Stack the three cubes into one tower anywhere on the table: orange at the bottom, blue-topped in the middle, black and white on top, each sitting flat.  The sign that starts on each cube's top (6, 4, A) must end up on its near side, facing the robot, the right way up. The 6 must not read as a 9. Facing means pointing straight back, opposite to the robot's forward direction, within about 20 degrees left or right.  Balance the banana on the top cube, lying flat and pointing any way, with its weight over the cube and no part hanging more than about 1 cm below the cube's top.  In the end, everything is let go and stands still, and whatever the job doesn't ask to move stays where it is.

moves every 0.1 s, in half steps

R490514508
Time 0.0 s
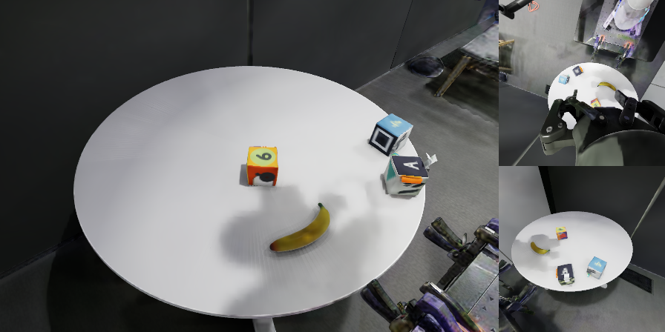C545 R576536370518598510443518420084e636470269

R480526515
R464544530498500495500
R449558543497498492500
R454548538499500493500
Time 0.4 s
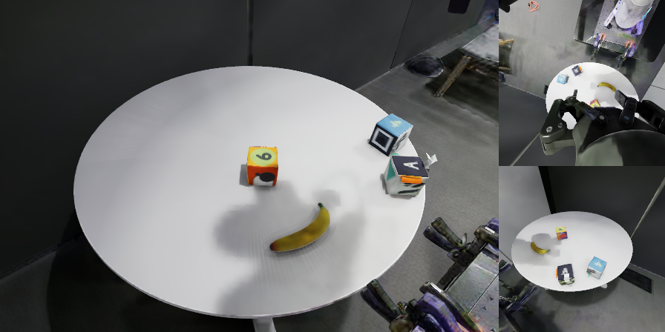C545 R572543373520598508445518419084e633469273

R448548546499500488500
R444544554500500487500
R438546562500500485500
R449534554501500487500
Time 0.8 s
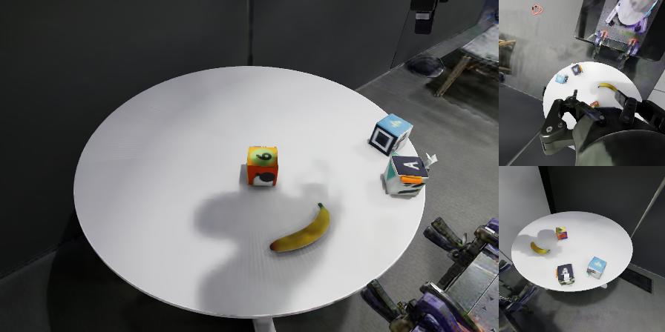C545 R566551377526596506447519418084e625468282

R445538556499500488500
R442542559499500488500
R436548563498500486500
R444538554499500488500
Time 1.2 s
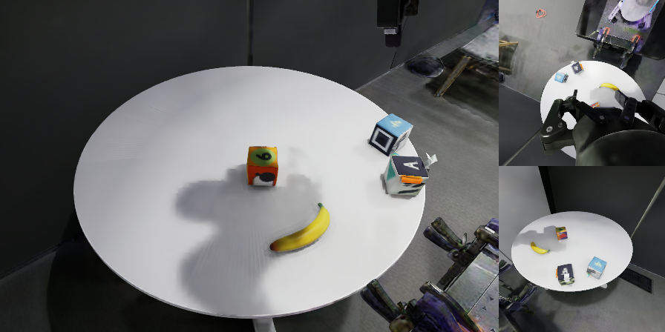C545 R560558383531595504449520416084e617469292

R442542555499498488500
R442544555499498488500
R436550557497498488500
R447538548498500490500
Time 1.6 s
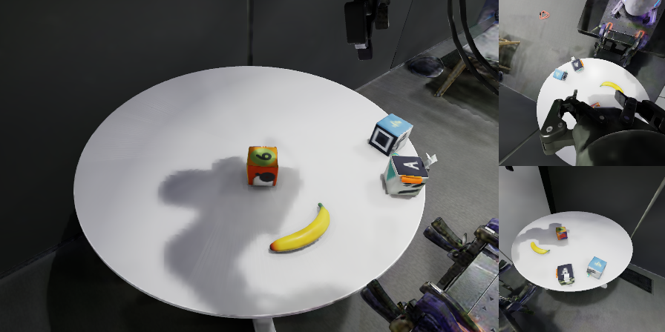C545 R552566389535594502452520415084e608472301

R447544548495500491500
R444546549495498491500
R441550552493496490500
R449538543495496491500
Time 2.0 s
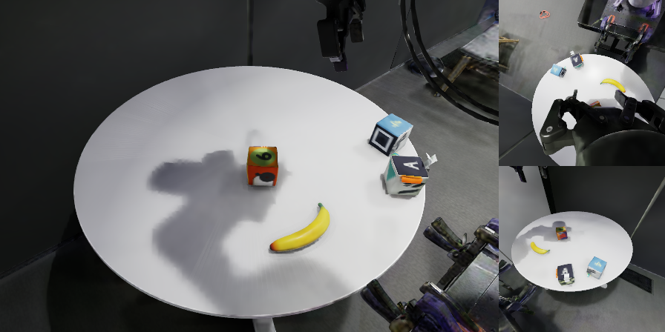C545 R545575394537593500454519413084e600476310

R449542543495494491500
R448546542493494492500
R444552545490492493500
R454540538492492494500
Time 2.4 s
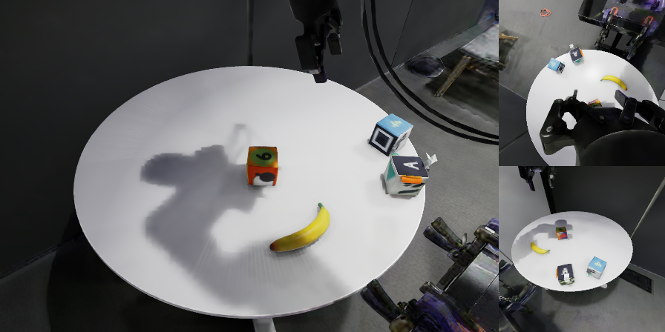C545 R538583399539592498456517412084e592483318

R451544539491490496500
R447548537490490498500
R442554539489488499500
R453542531490490498500
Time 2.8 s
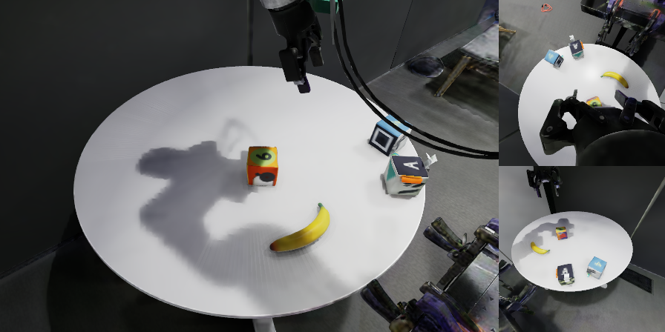C545 R532592403539592497461514409084e586490324

R450550532489490499500
R446554532488488503500
R440562534487486505500
R451548526489490506500
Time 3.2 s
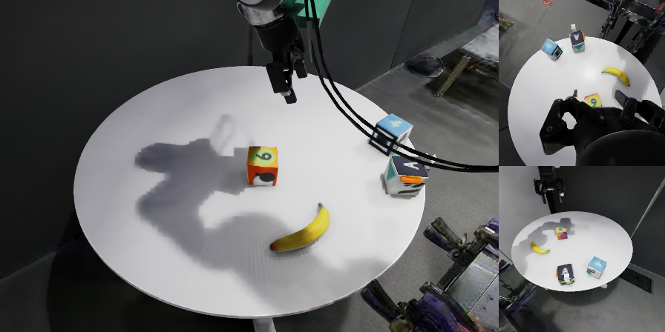C545 R526601407539592496466510406084e581498330

R446554526488490508500
R444560525486488511500
R436568528485484513500
R447556524488488512500
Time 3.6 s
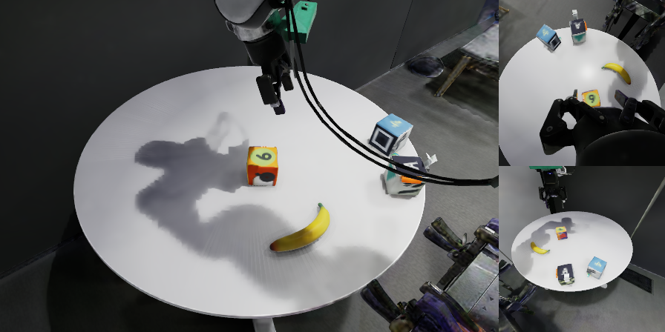C545 R521610409537593493472504404084e577506334

R446562526489488515500
R444568527487486518500
R438576529486482520500
R449562525490486517500
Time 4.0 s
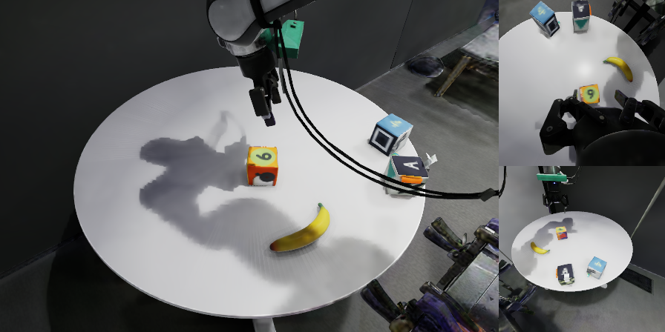C545 R515620410533594491480498402084e575514338

R450568523490486517500
R449574520489484519500
R447580520487482523500
R452582518487482523500
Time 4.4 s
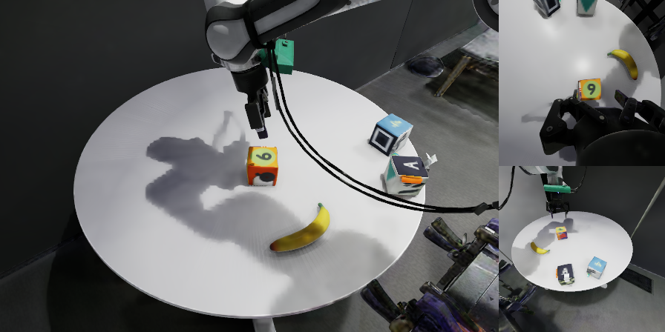C545 R511629411529595489487493401084e573522341

R459576516490484522500
R466564515492488518500
R472540513493492515500
R474530512497494512500
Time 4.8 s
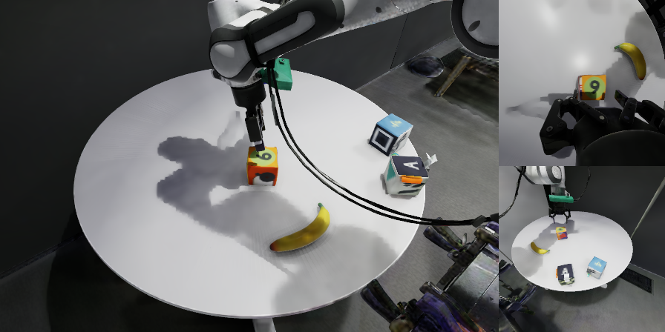C545 R509640412524596487495488401084e573529344

R475524511497496512500
R478524510498496510500
R481524509498498510500
R482518510498498510500
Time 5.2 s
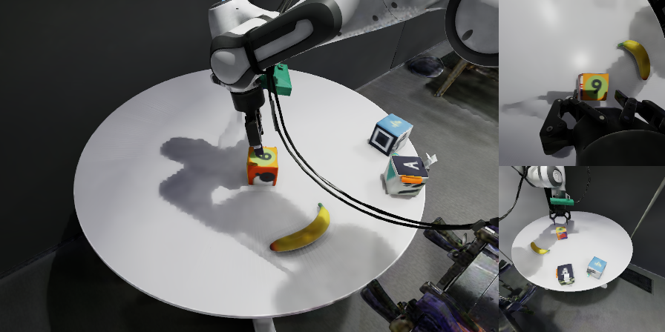C545 R508644412523596487497487401084e573532344

R482516510498498510500
R484516510498500508500
R484518510498500508500
R484518510498500508500
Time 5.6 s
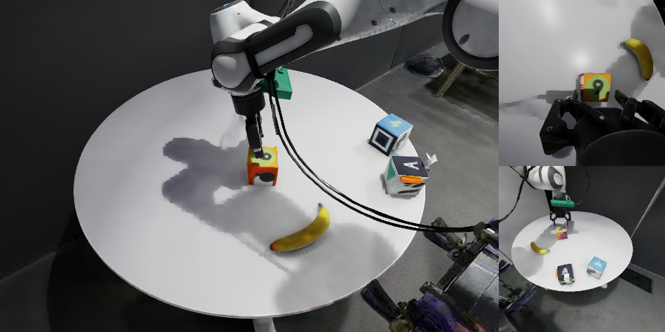C545 R508646412523597487497487401084e573533345

R482514510498500508500
R482508510498500508500
R482502510498500508500
R482500510498500508500
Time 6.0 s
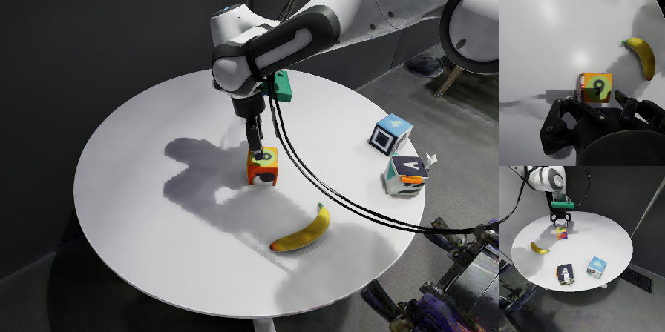C545 R508648412523597487497487401084e573534345

R483500508498500508500
R485500509498500508500
R488502508
R493502506
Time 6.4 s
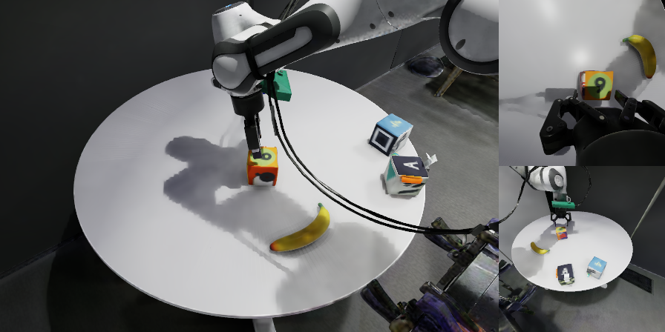C545 R506647413520597486498487401084e573535345

R495502502
hold
hold
hold
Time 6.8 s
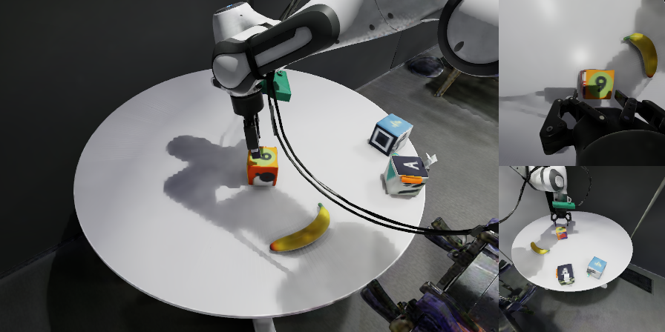C545 R506648413519597486498486401084e573535346

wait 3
R505496498
R508494497501504498500
R512498497
R515504496
R519510493501506498500
R519516491499506497500
R519518487499506497500
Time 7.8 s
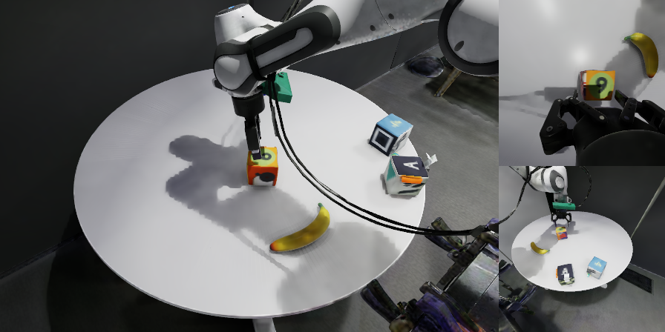C545 R506649413518597486497486401084e573535346

R516518485501506498500
R513514482
R514510480
R514502480502506496500
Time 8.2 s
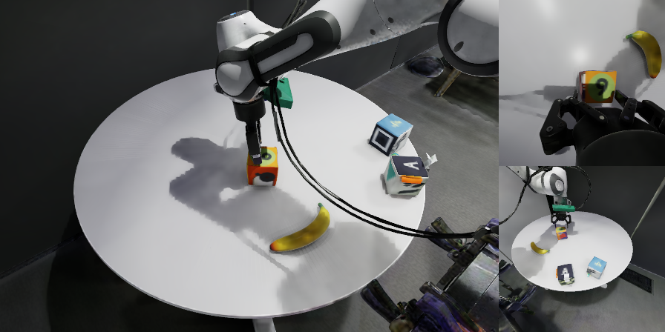C545 R507652412518597485497486401084e573536346

R514496480502504496500
R513492482502504496500
R512490484502504496500
R512488484500504496500
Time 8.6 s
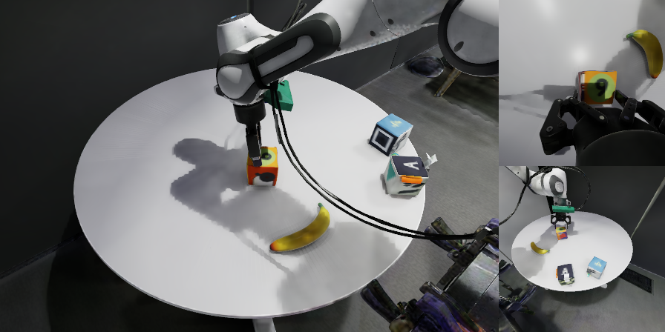C545 R507653412518597486497486401084e573535346

R514488484500504496500
R514486484500504496500
R514486484500504496500
R514488484
R513494486
R512500488
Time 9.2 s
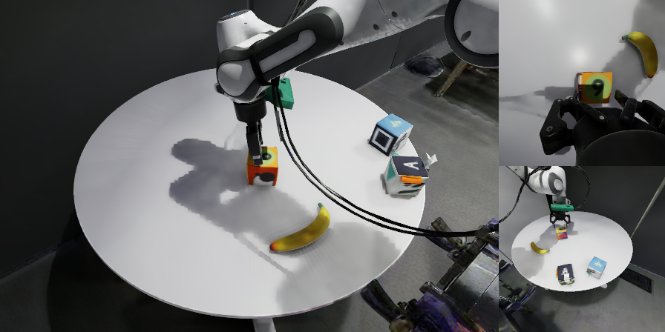C545 R507651410518597485495486401084e574533346

R508504493
R504506500
R502506505
R499504506
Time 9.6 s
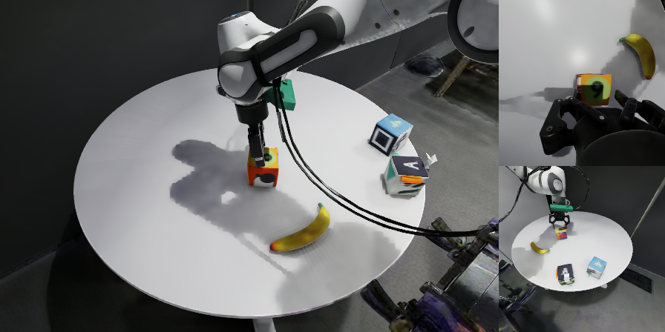C545 R509651409519597485495485401084e574532345

R497502505
R496502505
R495502502
R497502503
R497502503
R497502503
R497502503
R497502503
R497502503
R498502504
R498502504
R498502504
R498502504
hold
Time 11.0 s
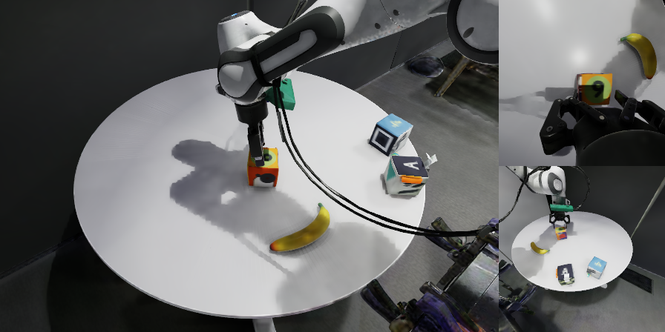C545 R508651410519597485495486401084e574532345

hold
hold
hold
hold
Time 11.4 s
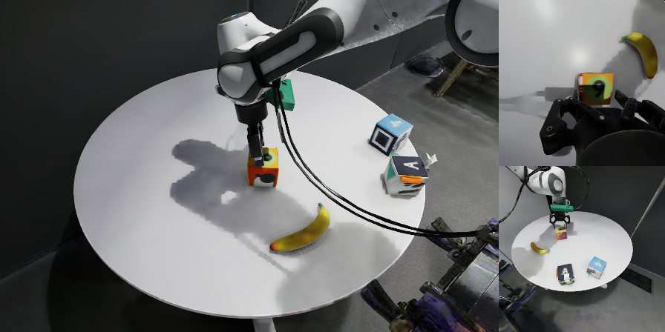C545 R508651410519597485495486401084e574532345

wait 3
R503504493
R507510490
R508516488502502501500
R510520487
R511522490506500501500
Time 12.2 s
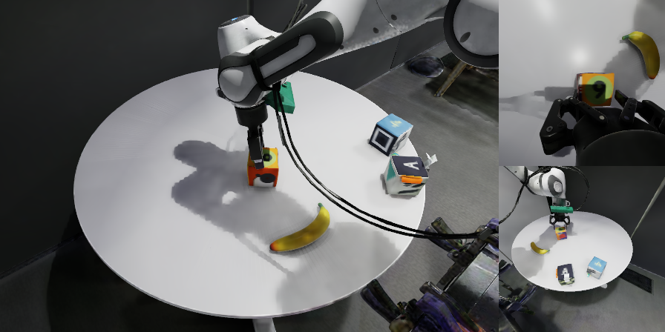C545 R508653410519597486495486401084e573533345

R510522492509500500500
R510516493510500498500
R510514493512500497500
R511514496516500499500
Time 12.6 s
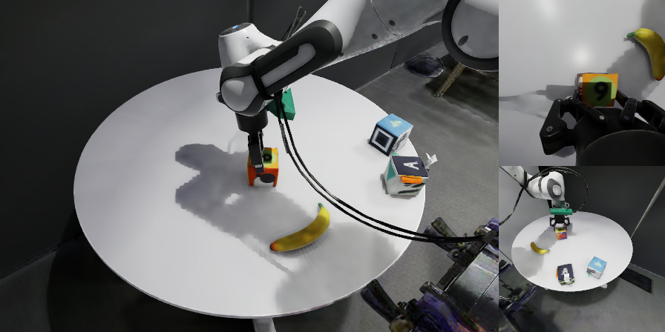C545 R508656409518598488496489401084e573533345

R512510497516500499500
R516510494517500497500
R519506493517500497500
R518498490514502498500
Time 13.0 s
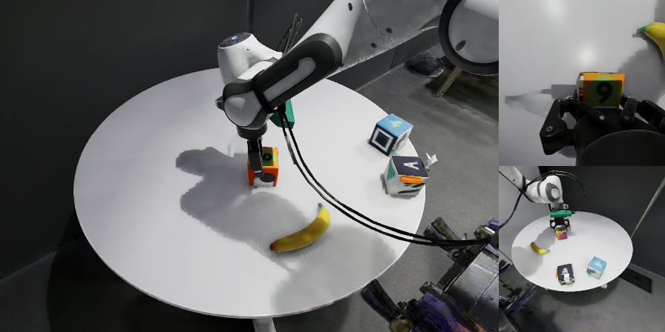C545 R508660410518598496498496400084e572533344

R518492490510502498500
R518486489506504496500
R518484490505504498500
R516484490505504498500
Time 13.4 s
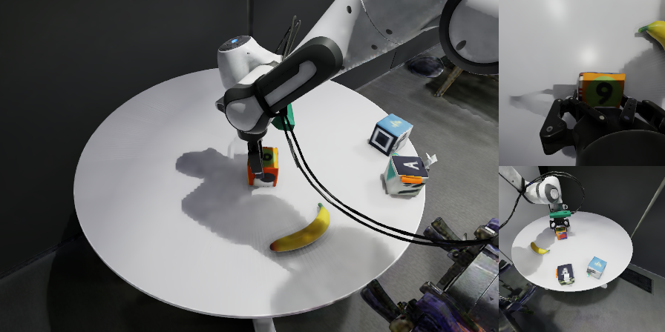C545 R508660411519598498498498400084e571532343

R516486490
R517490486502502496460
R519498482499502497460
R517508482497500497460
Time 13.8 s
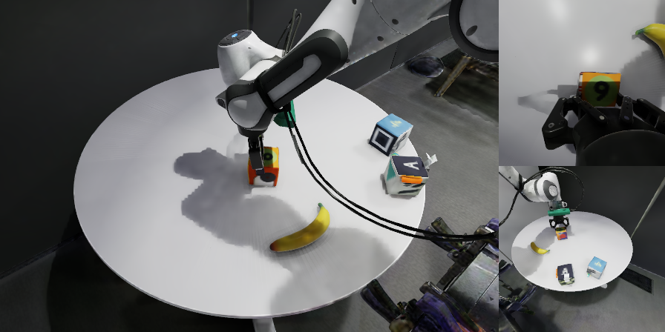C545 R509657411519598500497501400072e572528343

R514514484496500498460
R509514491498500499460
R503512497498500499460
R500508500498500499460
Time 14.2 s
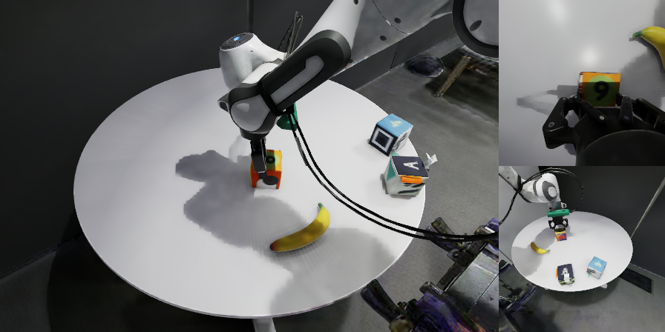C545 R510658409520598500497500400070e572527343

R500506500
R500506500
R500506500
R500492500
R499476502499500502490
R502452510499506511490
R503430517502510519490
R506414536505518533490
R508406545505524542490
